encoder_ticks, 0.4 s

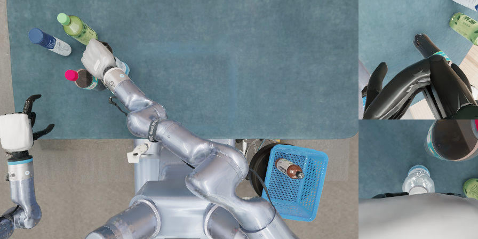R joints 122 -108 4 -43 17 16 -66, 441 253 155, -1 -1 -100, 50 87 -1, 28, tips -9 100 109, -25 127 133, -27 83 82, -42 84 70, -57 82 62. L joints 1 -64 1 -93 88 91 4, 281 444 191, 45 -42 -79, 88 5 47, 95, tips 21 73 135, 32 156 133, 32 80 80, 44 82 66, 61 82 59. Camera 312 8 845, -7 2 -100, 3 -100 -2
3441,817,2097,1559,2240,2236,1294,28,-9,100,109,-25,127,133,-27,83,82,-42,84,70,-57,82,62,2060,1323,2056,990,3051,3089,2089,95,21,73,135,32,156,133,32,80,80,44,82,66,61,82,59

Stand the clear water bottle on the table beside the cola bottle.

3439,794,2099,1590,2231,2234,1295,0,-9,100,109,-25,127,133,-27,83,82,-42,84,70,-57,82,62,2060,1323,2056,990,3051,3089,2089,94,21,73,135,32,156,133,32,80,80,44,82,66,61,82,59
